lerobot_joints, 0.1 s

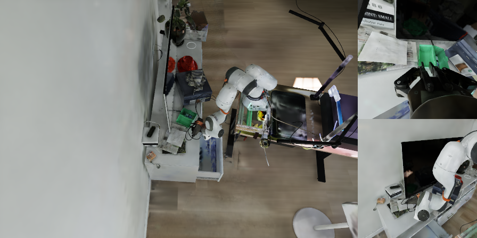R joints 56 42 -4 -121 -87 130 -45, 442 316 585, 71 -37 -60, -17 -92 36, 22. Camera 308 1256 2320, 13 -49 -87, -97 -25 0
{"j1.pos": 56.3, "j2.pos": 41.7, "j3.pos": -4.5, "j4.pos": -120.9, "j5.pos": -87.3, "j6.pos": 130.5, "j7.pos": -45.3, "grip.pos": 26}

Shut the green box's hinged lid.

{"j1.pos": 58.4, "j2.pos": 50.2, "j3.pos": -4.8, "j4.pos": -113.4, "j5.pos": -87.3, "j6.pos": 126.0, "j7.pos": -42.3, "grip.pos": 26}
